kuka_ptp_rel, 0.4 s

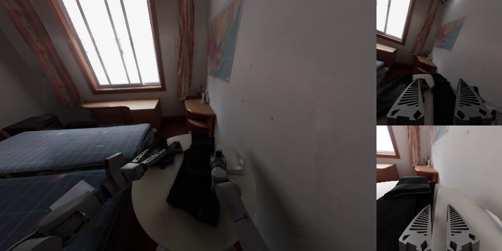R joints -63 6 -15 -106 1 -31 -30, 604 -186 42, 86 -24 -45, -23 -97 8, 51. L joints 99 15 -28 -144 -47 27 -25, 439 204 261, 87 -46 -14, -39 -84 37, 119. Base. Camera 49 25 668, 84 1 -54, 0 -100 -2

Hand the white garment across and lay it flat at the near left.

R: PTP_REL {A1 0.07, A2 0.03, A3 -0.09, A4 0.81, A5 0.12, A6 0.83, A7 0.09}
R: GRIP(52.4)
